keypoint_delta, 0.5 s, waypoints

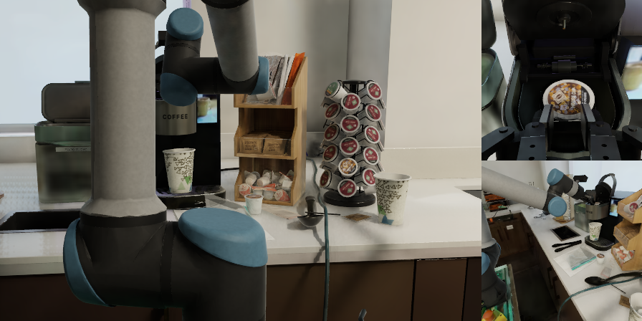R -169 74 1316, -19 54 82, 97 0 23, 23. Camera 383, 0 19 98, 100 0 0

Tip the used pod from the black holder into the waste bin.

R500433499522500506478500496
